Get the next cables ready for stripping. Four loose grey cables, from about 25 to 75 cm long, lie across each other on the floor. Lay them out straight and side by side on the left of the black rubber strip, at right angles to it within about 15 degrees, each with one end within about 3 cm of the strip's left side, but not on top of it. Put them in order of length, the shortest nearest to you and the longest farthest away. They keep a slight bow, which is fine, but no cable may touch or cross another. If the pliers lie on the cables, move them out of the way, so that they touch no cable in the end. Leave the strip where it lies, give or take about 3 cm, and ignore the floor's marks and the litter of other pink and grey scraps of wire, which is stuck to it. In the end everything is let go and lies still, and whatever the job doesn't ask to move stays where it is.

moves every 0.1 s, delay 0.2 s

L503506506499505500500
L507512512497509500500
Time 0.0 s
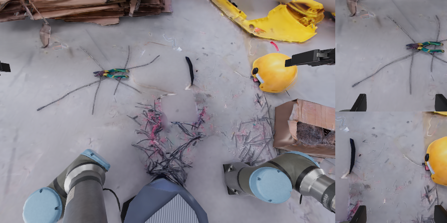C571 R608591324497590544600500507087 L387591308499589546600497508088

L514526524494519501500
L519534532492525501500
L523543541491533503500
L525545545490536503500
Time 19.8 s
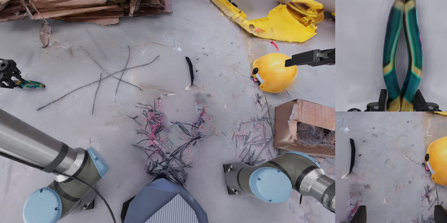C571 R608591324497590544600500507087 L308688348500600500494500400038

L500503501
L501502500
hold
L501501500
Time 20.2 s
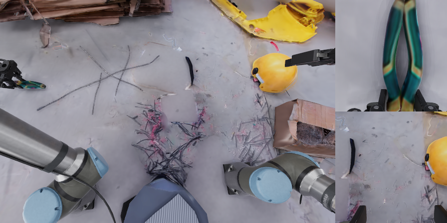C571 R608591324497590544600500507087 L308689348500600500494500400038

L500502501
L500503501
L500500500
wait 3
R491504502499498500500 L500500500500500500532
R482507504499497500500 L500500500500500500532
R461515509497494500494 L500500500500500500532
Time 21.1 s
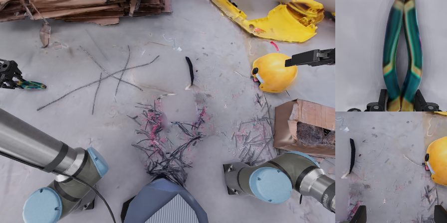C571 R608591324497590544600500507087 L308690348500600500494500400038

R449520512496492499494 L500500500500500500526
R434527516494489499489 L500500500500500500514
R430528517494488499494
R426530517494487499490 L500491500
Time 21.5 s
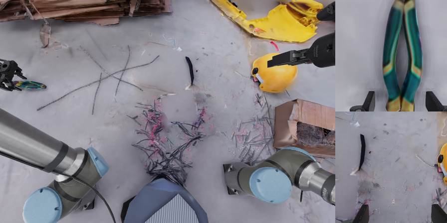C571 R594596327494591541599500515081 L308690348500600500494500400069

R426529517494487498494 L500481500
R426529517495487498490 L501459501
R426528518495488498495 L501444503
R427529517495487498490 L511435509500492501494
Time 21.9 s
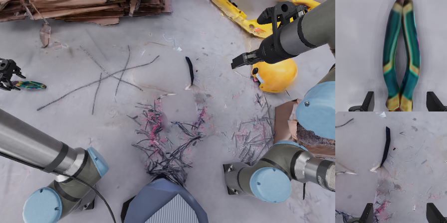C571 R568607333490594533595499530071 L308686348500600500494500400070

R426528517494487498495 L521437515500483501494
R426529517494487498490 L535445524500471500484
R426529517495488497494 L541452529501466500489
R427529517495487497490 L543461530501466500483
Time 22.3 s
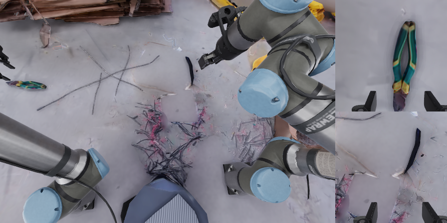C571 R542617339488596524589500545061 L313665351500600499508499400064

R426529517495487497494 L541464527500469501492
R426529517495487497490 L529473519500477500490
R426530517496488496494 L521480514500483500500
R427530516496487496490 L509490506500493500500
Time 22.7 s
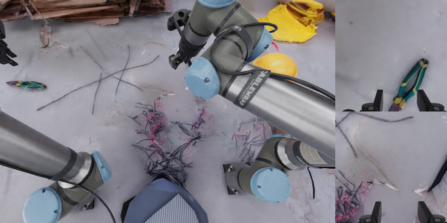C571 R516627346488598516581500558051 L328652361500600500546499411047

R427530517495487496495 L505494503
R427530516495487496490 L500498500
R427530517496488496495
R427530516496487495490
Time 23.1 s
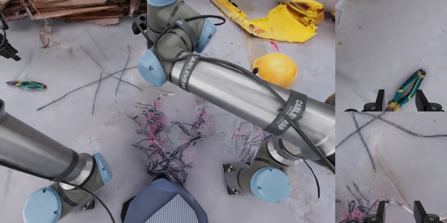C571 R489637352491599509571500570041 L331649364501600499555499417044

R427530517496487495494
R428532516496487495490
R430534516497488495494
R441539513497490496493
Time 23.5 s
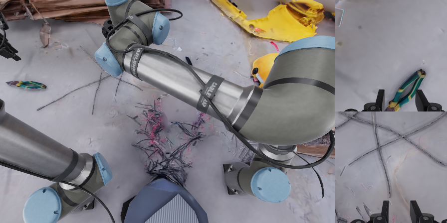C571 R463647358496600503559500581030 L331649364500600499555499417044

R452543511498493497500
R464555508499496498500
R467564507
R475562505
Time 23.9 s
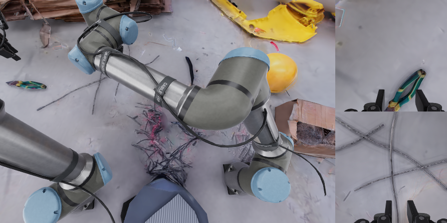C571 R443661363500600500550500587023 L331649364500600499555499417044

R481552504
R490535502
R494527501
R498513499
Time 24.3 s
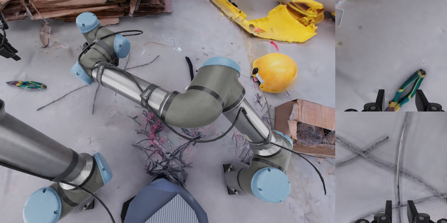C571 R434681365501600500548500587023 L331648364500600499555499417044

R499508499
R500502499
hold
hold
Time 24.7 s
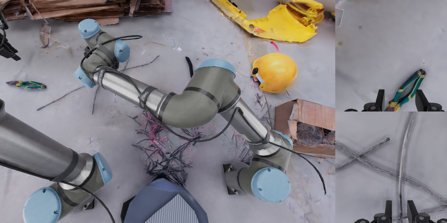C571 R433686365501600500548500587023 L331648364500600499555499417044

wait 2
R500502500
R501503501
R501503501
R501503501
R502503502
R502503502
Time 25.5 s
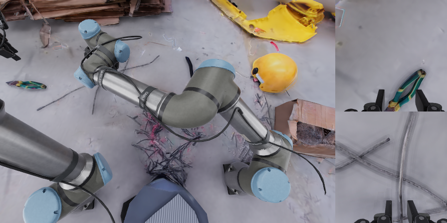C571 R433686365501600500548499587023 L331648364500600499555499417044

R502503502
R501504502
R501504502
R501504502
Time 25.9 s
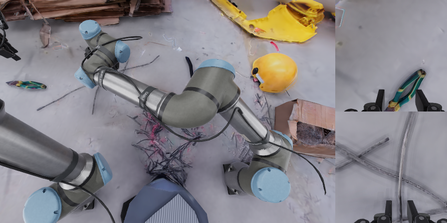C571 R433687365501600500548499587023 L331648364500600499555499417044

R501502501
R501503501
R502503501
R501502501
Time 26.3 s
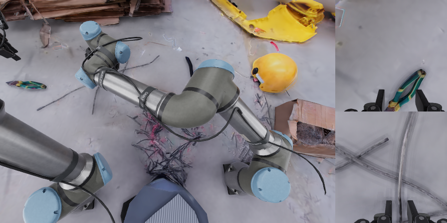C571 R433688365501600500548499587023 L331648364500600499555499417044

R501503501
R501502501
R501503501
R501503501
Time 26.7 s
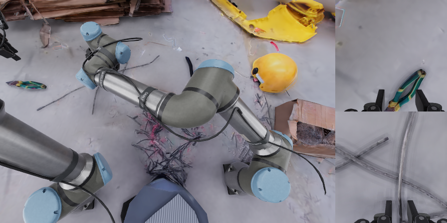C571 R433689365501600500548499587023 L331648364500600499555499417044

R501502501
R501502501
R501502501
R501502501
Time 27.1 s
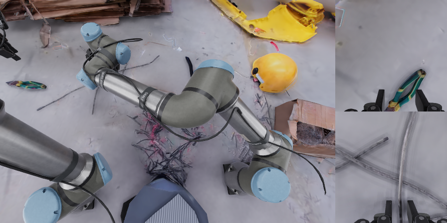C571 R433690365501600500548499587023 L331648364500600499555499417044

R501502501
R501502501
R501502501
R501502501
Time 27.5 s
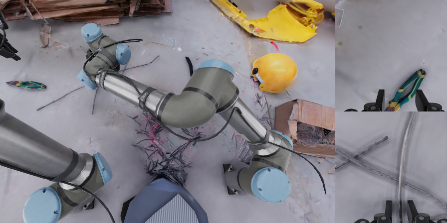C571 R433690365501600500548499587023 L331648364500600499555499417044

R500500500
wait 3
R500500500500500500476
R500500500500500500476
R500500500500500500476
R500500500500500500493
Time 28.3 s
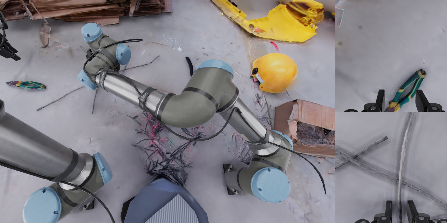C571 R433690366501600500548499587015 L331648364500600499555499417044

hold
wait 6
R500490500
R500480500
R501461501
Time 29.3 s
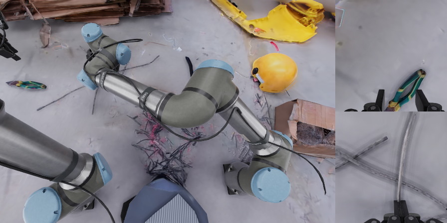C571 R433690366501600500548499587003 L331648364500600499555499417044

R502446502
R507438504
R512438505
R514438506
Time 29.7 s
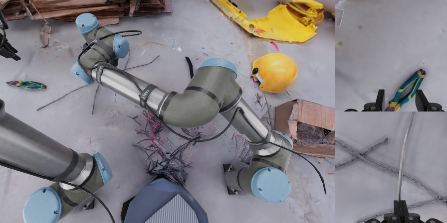C571 R434678366501600500548500587003 L331648364500600499555499417044

R515438506
R515438506
R515438506
R515438506
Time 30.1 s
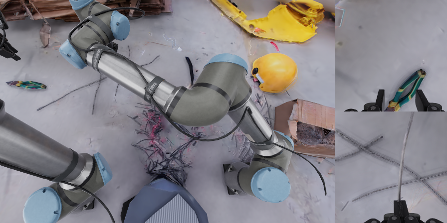C571 R439658367501600500548500587003 L331648364500600499555499417044

R515439506
R510460504
R504481502
hold
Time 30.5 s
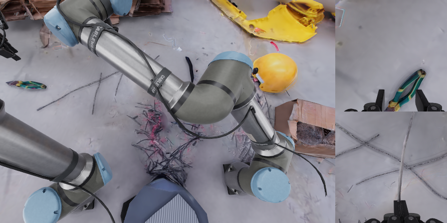C571 R444636369501600500548500587003 L331648364500600499555499417044

hold
hold
hold
hold
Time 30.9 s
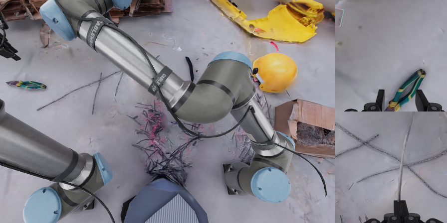C571 R445635369501600500548500587003 L331648364500600499555499417044

R510499503 L510501502500498500500
R519499506 L519502504500496500500
R540497512 L539504509500492500500
R552495516 L551506513500489500500
R568495520500499500497 L567508516500486500495
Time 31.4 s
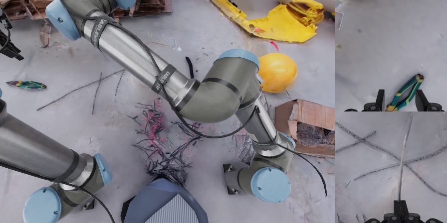C571 R449635371501600500548500588003 L336649365500600499558499418044

R573494522 L572509517500485500495
R577495523 L577509518500485500492
R577495523500499501497 L576509518500485500500
R576495522 L576509518500485500494
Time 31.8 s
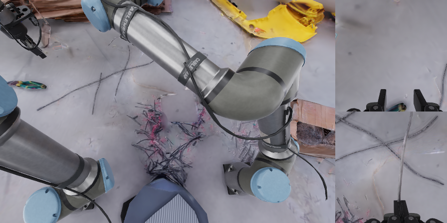C571 R473634378501600500548500588003 L359651370500600499571499429039

R576495522 L576510518500484500500
R576496522501499500496 L576512518500484500495
R576496523 L576512518500484500500
R576496523500498500496 L576511519500485500495
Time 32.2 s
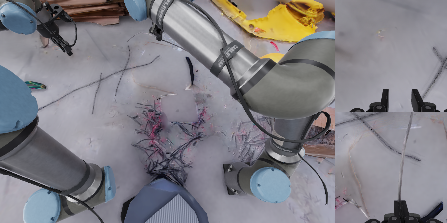C571 R500633386500600500547500588003 L386654377500600500583500444033

R576495523 L576511519500485500500
R577496522 L576511518499485500495
R577496522 L575512518499485500500
R576497522501499501497 L566519516499487500500
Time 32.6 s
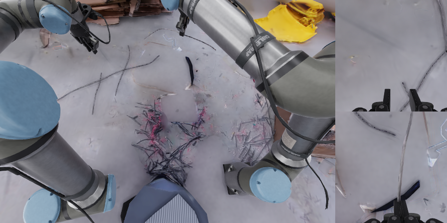C571 R528632394501600500545500589003 L414657384500600500592500461028

R576497523 L556526513500489500500
R576496522 L543542510500493500500
R576496523500499500497 L538553509
R570498521 L528556507
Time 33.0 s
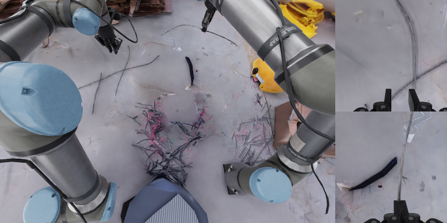C571 R555632403500600500544500590003 L437664389500600500597500476026

R565500519 L522551504
R547499514 L512537502
R534500510 L506529500
R515500505 L502515499
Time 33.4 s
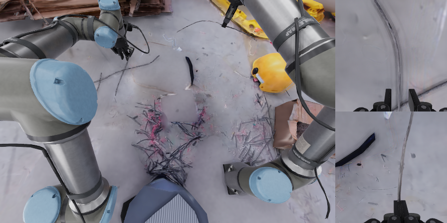C571 R580630410500600500543500590003 L447681392500600500597500478026

R507501502 L501509499
L500503499
L500503499
L500503499
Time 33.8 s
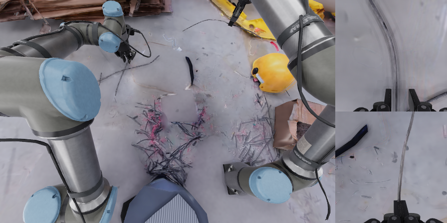C571 R586630412500600500543500590003 L448686392500600500597500478026

L500503499
L500502499
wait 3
L499501500
L498502501
L497502501
L497501501
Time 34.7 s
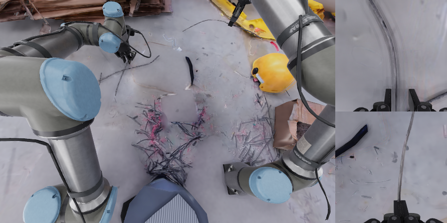C571 R586630412500600500543500590003 L448687392500600500597500478026

L498501501
L499502501
L499503500
L500502500
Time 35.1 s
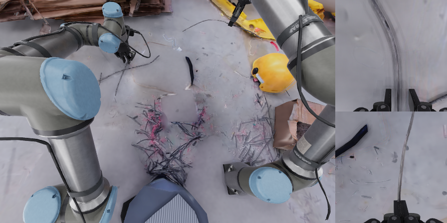C571 R586630412500600500543500590003 L447688392500600500597500478026

L500502500
L500502501
L500502501
L500502500
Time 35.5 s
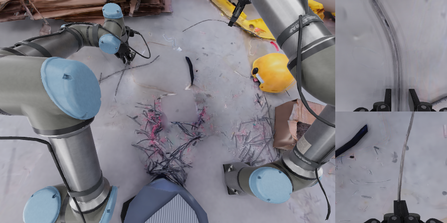C571 R586630412500600500543500590003 L447689392500600500597500478026

hold
L500502500
L500502501
L500502501
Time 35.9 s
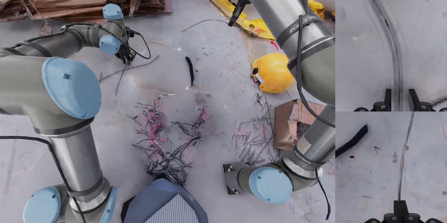C571 R586630412500600500543500590003 L447689392500600500597500478026

L500501500
L500501500
L500501500
L500501501
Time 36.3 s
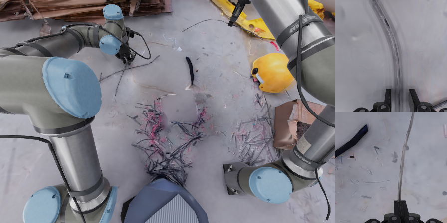C571 R586630412500600500543500590003 L447690392500600500597500478026

L500502500
L500502500
L500502501
L500500500
